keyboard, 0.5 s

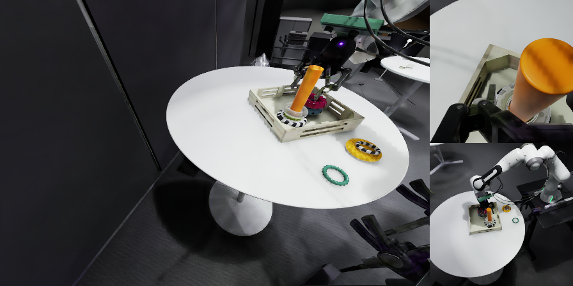R 286 229 450, -59 70 -40, -57 0 82, 81. Camera 350, 1 72 69, 100 -1 0

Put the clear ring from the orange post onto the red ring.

> d3 f8 w3 z7
